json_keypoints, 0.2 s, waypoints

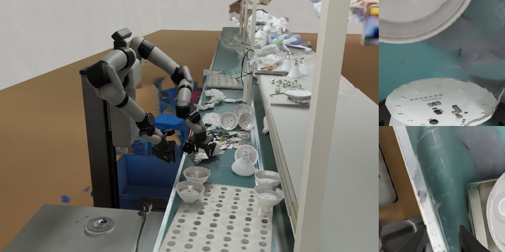R 246 -206 144, 36 33 -87, 92 -30 26, 24. L 385 -142 149, 13 19 -97, -82 57 0, 76. Camera 482 -1755 879, -9 93 -34, 100 10 0
{"right": {"points": [203.3, -245.4, 248.5, 225.9, -199.0, 138.0, 266.2, -212.4, 149.3]}, "left": {"points": [369.4, -164.6, 265.9, 345.7, -114.6, 149.0, 424.8, -169.4, 149.1]}}

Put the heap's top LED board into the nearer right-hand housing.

{"right": {"points": [197.2, -246.1, 246.4, 219.9, -199.0, 136.0, 261.3, -213.2, 147.7]}, "left": {"points": [363.0, -191.5, 263.4, 343.0, -142.0, 146.7, 416.3, -196.0, 146.7]}}
